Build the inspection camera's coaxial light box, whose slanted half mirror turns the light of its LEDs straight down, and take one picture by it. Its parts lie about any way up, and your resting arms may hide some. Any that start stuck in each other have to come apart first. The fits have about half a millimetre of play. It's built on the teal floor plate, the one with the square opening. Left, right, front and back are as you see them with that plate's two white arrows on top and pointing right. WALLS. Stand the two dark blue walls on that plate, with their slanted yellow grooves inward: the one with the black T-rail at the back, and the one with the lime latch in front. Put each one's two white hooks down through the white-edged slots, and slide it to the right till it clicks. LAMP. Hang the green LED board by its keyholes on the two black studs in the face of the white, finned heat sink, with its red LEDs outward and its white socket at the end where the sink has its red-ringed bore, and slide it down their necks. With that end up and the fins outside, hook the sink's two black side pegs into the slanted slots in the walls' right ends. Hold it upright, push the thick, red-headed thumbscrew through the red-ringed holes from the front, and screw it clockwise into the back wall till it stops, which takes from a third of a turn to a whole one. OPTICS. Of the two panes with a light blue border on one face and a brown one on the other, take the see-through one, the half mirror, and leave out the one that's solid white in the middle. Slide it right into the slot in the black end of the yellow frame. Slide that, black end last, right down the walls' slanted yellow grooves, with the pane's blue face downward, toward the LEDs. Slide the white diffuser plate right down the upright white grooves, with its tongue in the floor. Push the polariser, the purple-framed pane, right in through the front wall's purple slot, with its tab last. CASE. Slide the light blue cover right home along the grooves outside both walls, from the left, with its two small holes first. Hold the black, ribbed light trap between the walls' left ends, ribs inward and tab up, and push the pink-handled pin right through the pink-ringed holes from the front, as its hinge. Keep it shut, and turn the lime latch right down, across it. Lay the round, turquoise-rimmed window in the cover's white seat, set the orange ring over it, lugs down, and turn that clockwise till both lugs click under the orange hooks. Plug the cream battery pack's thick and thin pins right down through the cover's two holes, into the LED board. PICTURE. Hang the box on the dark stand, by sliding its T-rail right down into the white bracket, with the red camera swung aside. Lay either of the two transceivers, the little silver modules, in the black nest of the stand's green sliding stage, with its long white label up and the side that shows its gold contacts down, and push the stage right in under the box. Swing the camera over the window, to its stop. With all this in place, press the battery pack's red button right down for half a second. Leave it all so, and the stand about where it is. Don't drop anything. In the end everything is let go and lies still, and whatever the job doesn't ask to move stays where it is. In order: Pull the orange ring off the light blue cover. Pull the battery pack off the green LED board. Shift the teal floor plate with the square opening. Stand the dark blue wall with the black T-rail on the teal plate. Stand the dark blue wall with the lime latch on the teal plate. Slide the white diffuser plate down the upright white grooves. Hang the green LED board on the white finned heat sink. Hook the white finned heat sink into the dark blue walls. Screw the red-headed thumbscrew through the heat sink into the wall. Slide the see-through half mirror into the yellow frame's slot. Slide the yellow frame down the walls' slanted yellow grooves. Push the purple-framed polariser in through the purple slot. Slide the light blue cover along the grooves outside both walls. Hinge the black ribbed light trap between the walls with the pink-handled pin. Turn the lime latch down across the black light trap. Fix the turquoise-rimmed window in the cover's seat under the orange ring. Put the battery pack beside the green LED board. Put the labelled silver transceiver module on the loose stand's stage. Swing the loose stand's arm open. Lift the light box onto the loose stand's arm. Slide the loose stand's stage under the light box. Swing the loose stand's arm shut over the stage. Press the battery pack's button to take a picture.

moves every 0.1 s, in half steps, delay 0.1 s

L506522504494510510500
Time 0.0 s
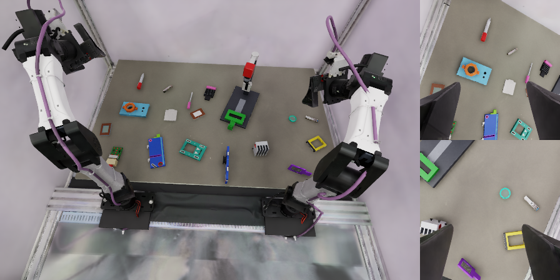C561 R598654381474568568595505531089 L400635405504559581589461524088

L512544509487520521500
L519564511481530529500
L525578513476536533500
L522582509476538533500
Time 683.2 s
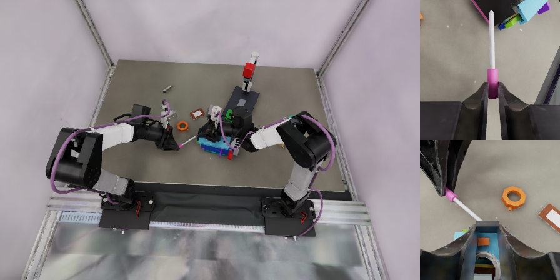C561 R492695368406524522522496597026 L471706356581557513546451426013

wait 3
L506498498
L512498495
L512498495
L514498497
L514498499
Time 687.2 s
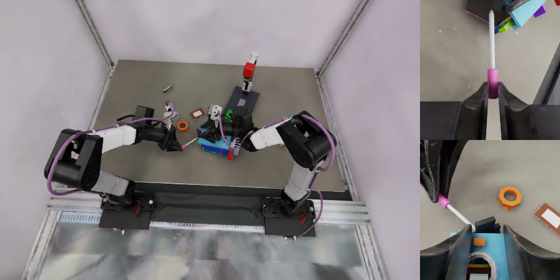C561 R492695369406524525524495597041 L474706355581557513546451426013

R500504494
R496502496492488494500
R494502496487478489500
R492502496485468485500
R492500494483464483500
R492500494485462483500
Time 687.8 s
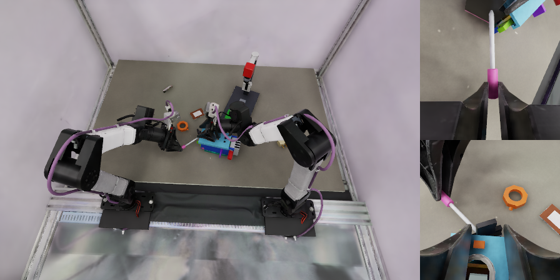C561 R491695369406531513513500599042 L474706355581557513546450426013

R494500494485462483500
R496500496487462485500
R496500496487462485500
R498500498489464484500
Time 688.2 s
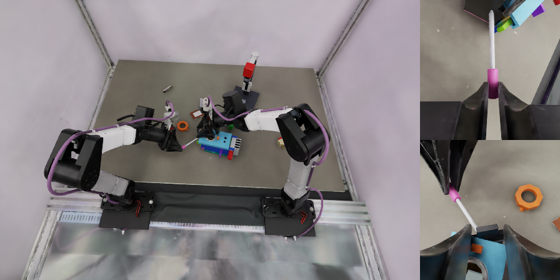C561 R489696369409540492496510599042 L474706355582556512546450426012

R498500500491464484500
R502498502496474490500
R506496504502484496500
R508494506508494500500
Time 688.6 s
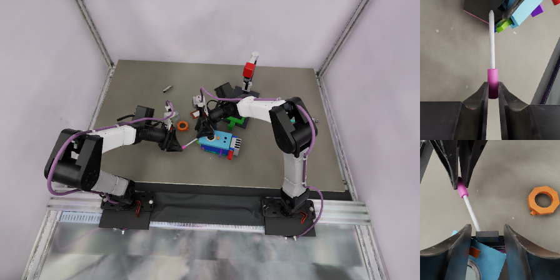C561 R488697368414544476482518597042 L474705354582556512545449426013

R506494510508498502500 L496502504
R503494514510500500500 L496504504
R501494516510502500500 L496504504
R501494518510502500500 L496504504
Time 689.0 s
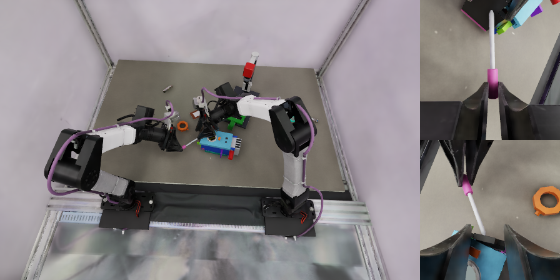C561 R489697367414544473480518596042 L474705354582555512545449426013

R499494518510502500500 L496504502
R499494518510504500500 L496504504
R499494520510504500500 L496502504
R499494520510504500500 L496502504
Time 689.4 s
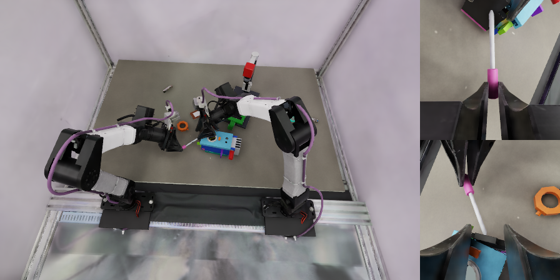C561 R489697367414544473479519596042 L474705355582556512545449426013

R499492520510504500500 L496502502
R499492518510504500500 L496502502
R499492518510504502500
R499492518508502500500
R499492518508502500500
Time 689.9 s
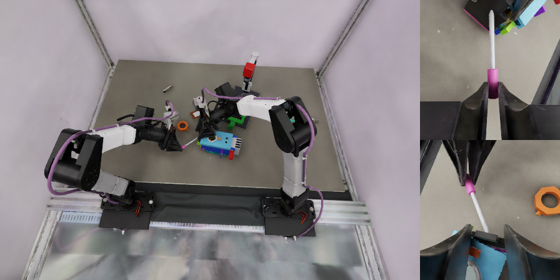C561 R489697367414544473479519596042 L474705355582556513546450427013

R499492518508502500500
R497492518510502502500
R497492516510502504500
R497492516510502504500
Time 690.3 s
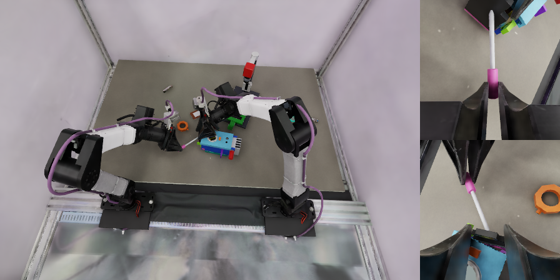C561 R489697367415545474480519596042 L474706355582557513546450427013

R497488514508502504500
R497482514508502504500
R502484510510506506500
R506484506512510507500
R506484506512510507500
R504486506510514510500
R500486506508514510500
R498486504509516514500
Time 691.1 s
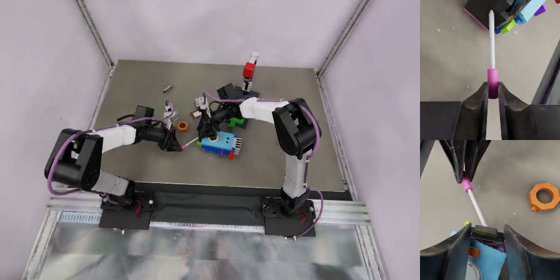C561 R490697367412544480484513598042 L474706355582557513546450427013

R498488504509518512500
R498488502509518514500
R498488502507518512500
R496492502507518512500
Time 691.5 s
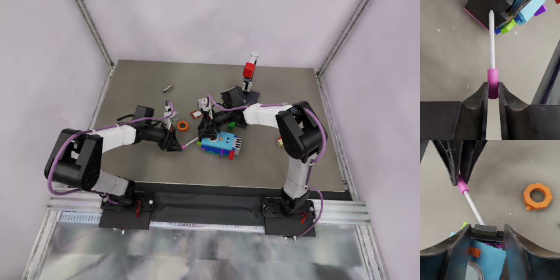C561 R491696368409541489491507599042 L474706355582557513546450427013

R496498500507518512500
R496498500504514510500
R494498498502508506500
R494500498
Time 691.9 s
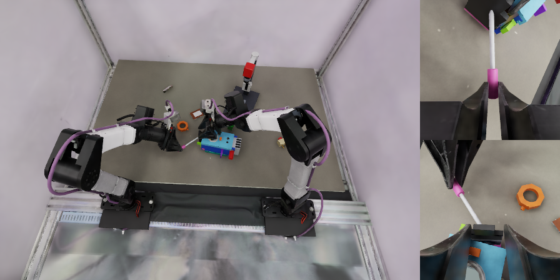C561 R491696368407537496497504600042 L474706355582557513546450427013

R494500494
R494500494
R494500494
R496500496
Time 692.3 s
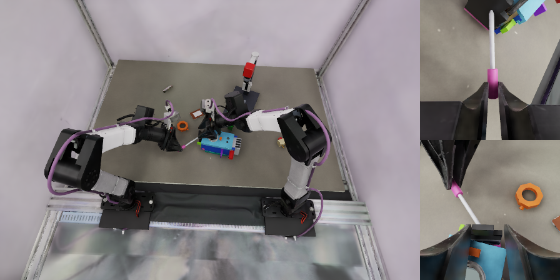C561 R491696369407537497498505600043 L474706355582557513546450427013

hold
hold
hold
hold
